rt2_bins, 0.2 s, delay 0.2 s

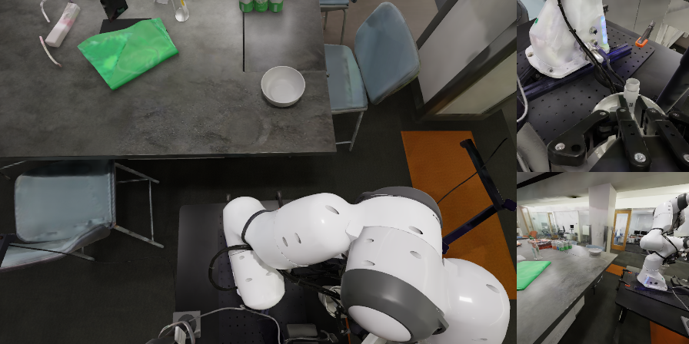R -148 -241 37, 63 53 -57, 63 -77 -1, 15. Camera -14 -14 903, 31 -2 -95, -6 -100 0

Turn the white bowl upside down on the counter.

0 128 128 128 128 128 128 167
